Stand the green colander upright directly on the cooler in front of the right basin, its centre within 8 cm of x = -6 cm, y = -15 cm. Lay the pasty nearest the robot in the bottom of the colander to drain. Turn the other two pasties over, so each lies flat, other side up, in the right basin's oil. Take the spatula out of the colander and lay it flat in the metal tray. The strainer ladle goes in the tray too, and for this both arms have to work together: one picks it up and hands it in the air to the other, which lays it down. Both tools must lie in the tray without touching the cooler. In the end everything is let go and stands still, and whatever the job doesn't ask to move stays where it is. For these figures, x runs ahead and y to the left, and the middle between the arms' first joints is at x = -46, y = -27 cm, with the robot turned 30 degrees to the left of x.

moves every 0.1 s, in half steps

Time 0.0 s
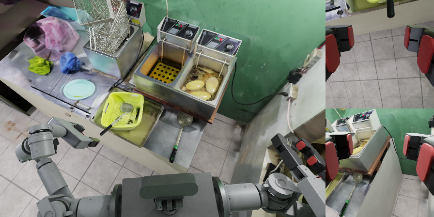C562 R621682307494535594594535493106e670688232 L384752342497596529576521439106e345697303

R487516509492500497500 L518500507500510502500
R473530516484500497500 L537498518502520504500
R454552531474500494500 L558500530503534508500e519474515
R441568542464500492500 L574500537503544512500e525466518
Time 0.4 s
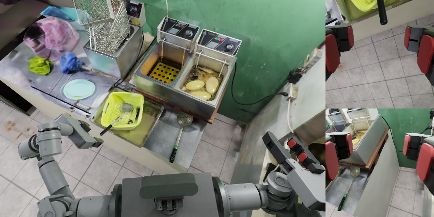C562 R615690312496547588595530488106e668681230 L392754345497596529562525425106e348695306

R425584549457498489500 L578502539503546512500
R418596557451498487500 L580506539503544512500
R412604559449498489500 L578518539503540512500
R412604559450498491500 L576528537503538510500e541502525
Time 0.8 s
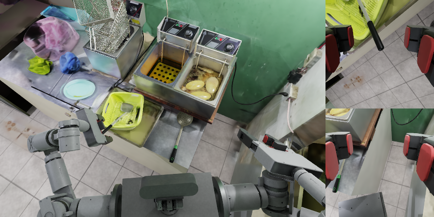C562 R598710323499575566597517481106e656656231 L409757352498595532532531410106e358693312

R408604556454498493500 L572538535503534510500e535510520
R404604552456500493500 L570542535503532508500
R401602548460500495500e368378620 L564540532503530508500
R397602544462500498500e365410634 L558538530503526508500
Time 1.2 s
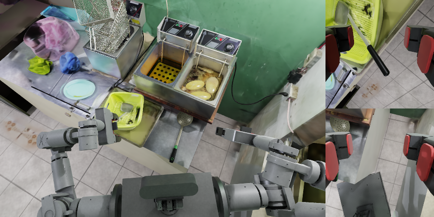C562 R578731334503591541597507477106e633630251 L422766358499594534508534406106e365696316

R395602539468502498500 L545528525502520506500
R394602535472504500500 L533518520502514502500
R390602531474506502500 L515506513502506500500
R386600529478506503500 L505498508
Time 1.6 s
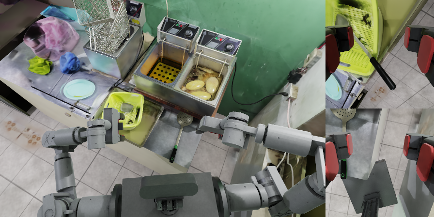C562 R556751342503597523596503472106e608624280 L428770360500594534499534406106e369699318

R384600523480506503500 L502494506e508508503
R384598521480508503500 L502494506e508508503
R395594519482508503500 L500496506
R401588518482506503500 L500494506
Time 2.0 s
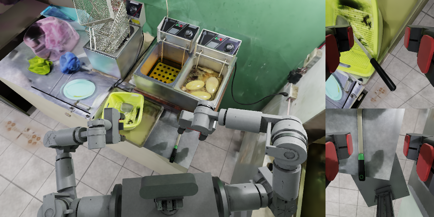C562 R533770348501600510594502466106e587634302 L428770360501594534499534406106e369700318

R417568515486504501500e440582584 L502496502
R429562508488504501500e453582571
R448546505490504501500
R460536503492502501500
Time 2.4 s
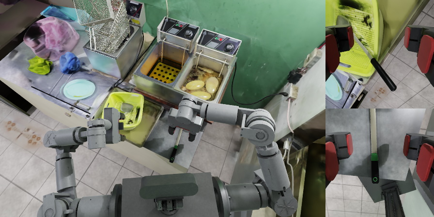C562 R521780351501600502593500463106e577648314 L428770361501594534499534406106e369700318

R478520499
R490506497e501514512
R496504496e505508508
R494502500
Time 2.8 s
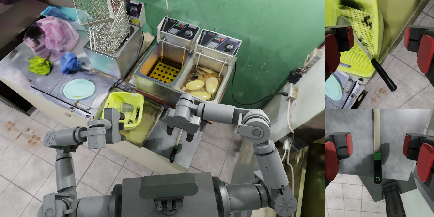C562 R519782351501600501593499464106e575651316 L428770361501594534499534406106e370700318

R494502498
R494502496
R496502498
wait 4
R496512496500498500477
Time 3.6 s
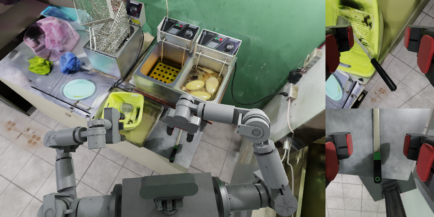C562 R519783350501600501593499464087e575652317 L428770361501594534499534406106e370700318

R493526492500498500477
R491542487500496500480
R489554483500496500464e502532524
R491552487500498500493e506538528
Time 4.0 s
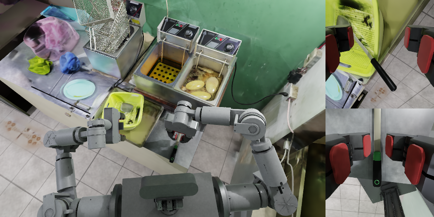C562 R518792347502600501594499466045e574656319 L428770361501594534499534406106e370700318

R494546494
R498542500500498500490
R498540502
R500534500500500500513e509534521
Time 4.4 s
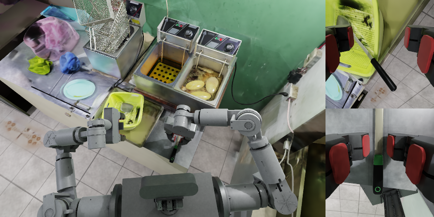C562 R517800347501600501594499467032e574661323 L428770361501594534499534406106e370700318

R500528500500500500494e515534523
R500514500500500500490
R502504500500500500474
R500500500500500500494
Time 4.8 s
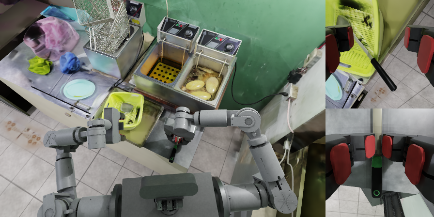C562 R517803347501600501594499467013e575665325 L428770361501594534499534406106e370700318

hold
hold
hold
R500500500500500500507
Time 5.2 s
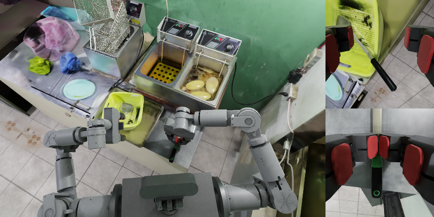C562 R517803347501600501594499467005e575665325 L428770361501594534499534406106e370700318

R500500500500500500509
R500500500500500500509
R500500500500500500509
R500500500500500500509
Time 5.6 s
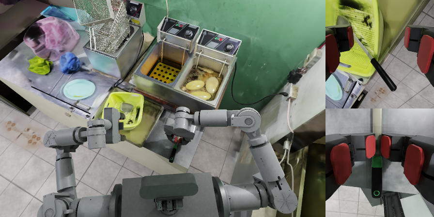C562 R517803347501600501594499467016e575665325 L428770361501594534499534406106e370700318

R500500500500500500507
R497500486
R492500473e508510506
R488500465e505514508
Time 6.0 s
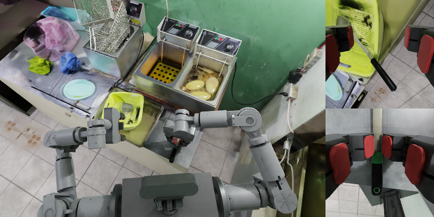C562 R515803343501600501594499467014e575665325 L428770361501594534499534406106e370700318

R484502461
R486500461500500500509
R488500463
R488500467500500500507e498510504
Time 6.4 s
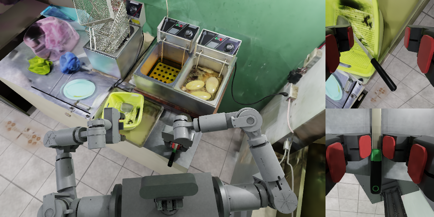C562 R513803336501600501594499467011e575665325 L428770361501594534499534406106e370700318

R490500473e501516508
R495498484500500500540
R500496498500500500540
R500496500500500500509
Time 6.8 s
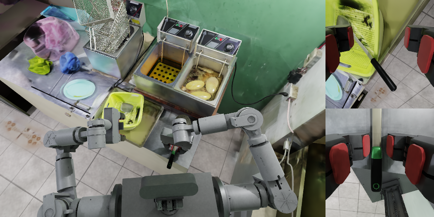C562 R512803333501600501594499467047e575667326 L428770361501594534499534406106e370700318

R500496500500500500505e507518510
R500482500e511514509
R500468500500500500512
R502442500
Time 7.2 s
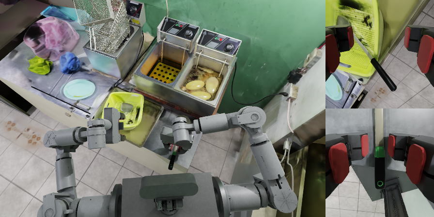C562 R512798332501600500594499467039e577667327 L428770361501594534499534406106e370700318

R502420504
R518424531508492503527
R535438552512486503508
R549464573516482503522e566486506
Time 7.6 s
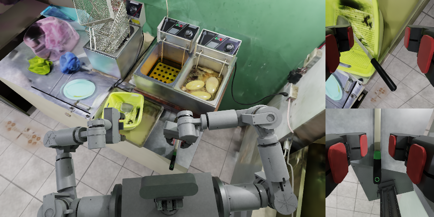C562 R517784340499600506597502474062e584660325 L428770361501594534499534406106e370700318

R555486584518478503526e573496511
R557496588518476503519
R557498584518478501519
R547498573516480501514
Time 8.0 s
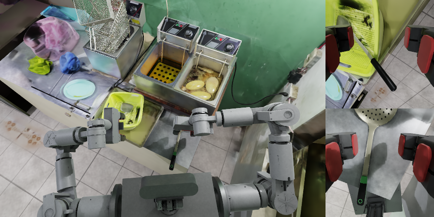C562 R529783357496598518599505491095e598659326 L428770361501594534499534406106e370700318

R540498563514484501514
R529498548510488501508
R522498535508490501506
R511498517504496500500
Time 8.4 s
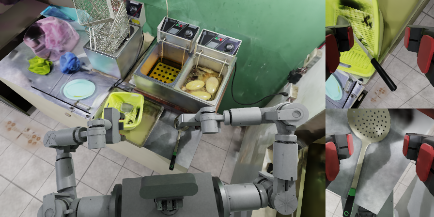C562 R534783366494597524600506500106e606659326 L428770361501594534499534406106e369700318

R504498504
hold
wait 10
R503514508510498497475 L495516508500502500483
R507528518520498493475 L491532515500502500483
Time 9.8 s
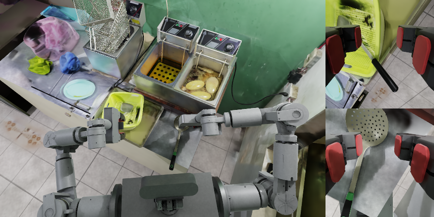C562 R535784368495595530600505500074e605659326 L428771362501594534498534406086e369701317

R508540527527498492472 L489546519500504500486
R508548531531498490475 L491550521500504500477
R504546526518498493500 L491554521500502500487
R501538522506498498500 L495556522
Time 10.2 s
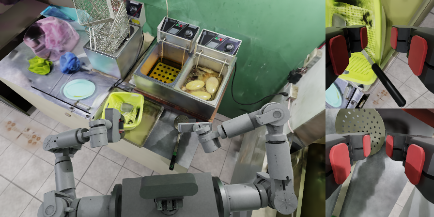C562 R536793373500590544600499502047e597661327 L426782366502594535496535406057e365708315

R499534520502500500506 L497560522500502500500
R499534518502500500493 L501560522500502500495
R499530514500500500512 L501548516e505536492
R499526512 L499538512500500500494e506532494
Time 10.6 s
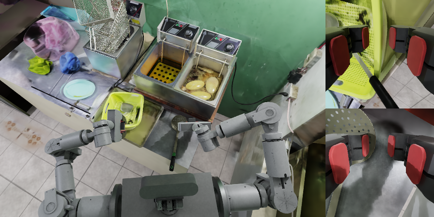C562 R537799377500589545600499501038e596665329 L425793370502594534496535406046e364715313

R500520506500500500460 L500520506500500500460
R500516500500500500469 L502506502500500500460
R500514498500498500487 L500500500498498500495
R500516500
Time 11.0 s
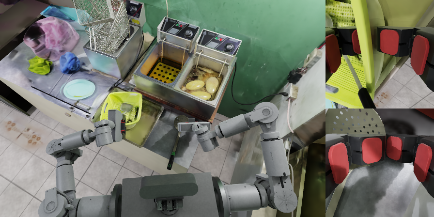C562 R537803378500589545600499502001e595667330 L425795371502594534496534406001e365717313

R500510500
R500506500
hold
hold
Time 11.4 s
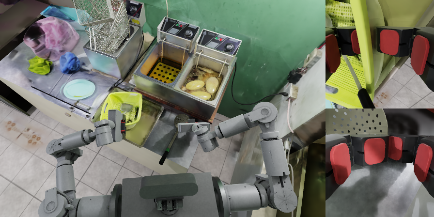C562 R537804378500589545600499502001e595668330 L425795371502594534496534406001e365717313

R499484492 L500484500
R497468486 L500470498e508494505
R501450480 L498452498e509484509
R506436476 L498440496
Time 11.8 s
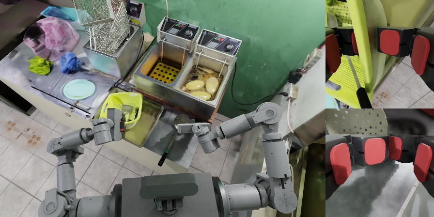C562 R536797374499590544600499503001e596663328 L426788370502594533496533406001e366714314

R512426475e516438467 L500438498
R516420473e521434461 L500444498
R516424475 L498458498
R515432479 L498470498
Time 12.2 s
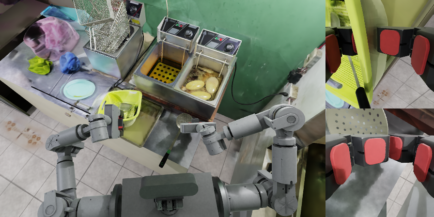C562 R539781368499590545600499503001e601652321 L425778369502594533496533406001e367708316

R513450485 L500484500
R509464489 L500494500
R505482492
R502494498e497490492
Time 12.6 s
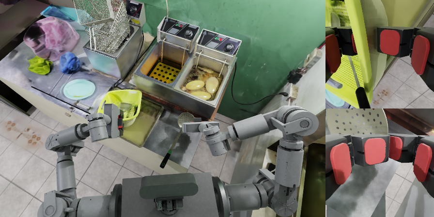C562 R541775366499589545600499503001e604648318 L425777369502594533496533406001e368707317

Re494492494
hold
hold
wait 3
R511488491500506500500 L511498491500512500500
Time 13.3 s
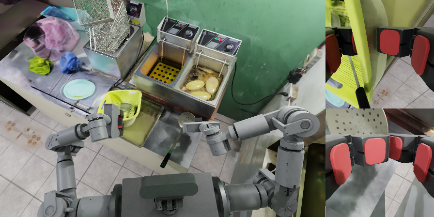C562 R541775366500589545600499501001e604646317 L426776369502594533494533406001e367707316

R521476483498512500500 L521496479500524500500
R540456468498522500500 L528494470500534500500
R557442454498528500500 L532492466498538500500
R564432446498534502500 L536492464498540500500
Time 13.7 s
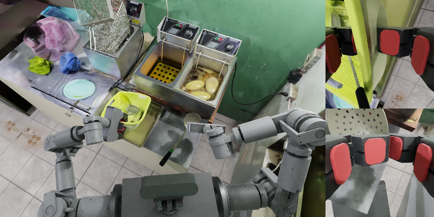C562 R550765358507590543599500484001e606640310 L431775363510595531471532410001e365708316

R570426440498540502500e521444425 L538492462500540498500
R570426432498544502500e511444421 L538494462502542498500
R569428430496548502500 L538494464502542498500
R563438428496552502500 L542496469502542498500
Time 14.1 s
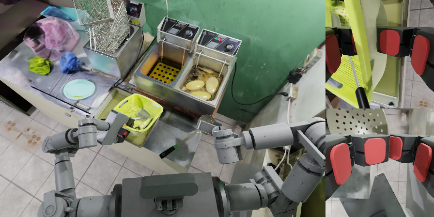C562 R565750344519591536588500452001e609630296 L440773356520594528445534423001e364709315

R557444427496554502500 L544498471502542498500
R544454433494554504500 L546500477500542498500e514516503
R534462438494554506500e489480459 L547502481500542498500e518516505
R522474443494554506500e482484467 L553504483500546498500
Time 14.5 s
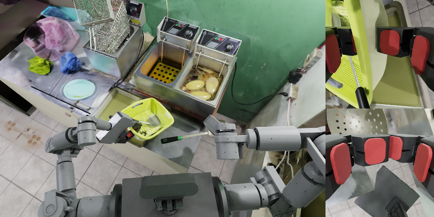C562 R573741330528593523562500422001e608626288 L449773351529593521425536444001e365712315

R513482449494554506500 L559506484502548496500
R503490458494554506500 L563506486502550494500
R496496464494554506500 L563508488502550494500
R490500471496550506500 L571512492500550494500
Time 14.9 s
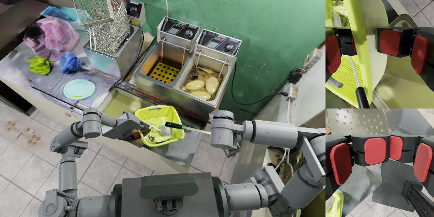C562 R573739322529595508527500404001e603625286 L462774349538592509411539476001e371713317

R488502475496548506500 L578514497500550494500
R487502485496536504500 L584514503500550494500
R491502491496524502500 L588518508498550494500
R496500494498510502500 L588522508499548492500
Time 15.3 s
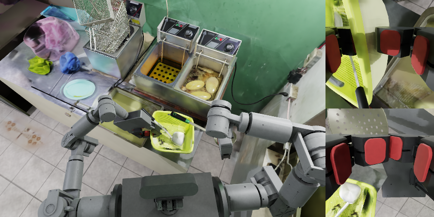C562 R570739319528596499504497400001e600626288 L479779349543590493410543509001e384713320

L588526508501548490500
L558546504501532492500
L530564500500516496500
R500514502 L512562501
